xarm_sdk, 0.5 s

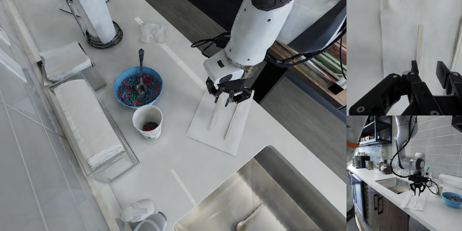R 531 51 232, 0 0 -100, -54 84 0, 32. Camera 837 218 739, -24 -37 -90, -83 55 0
arm.set_servo_cartesian([531.0, 50.8, 232.0, -180.0, -0.2, -147.0])
arm.set_gripper_position(310)

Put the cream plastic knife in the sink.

arm.set_servo_cartesian([526.5, 44.8, 195.1, -180.0, -0.3, -147.1])
arm.set_gripper_position(309)
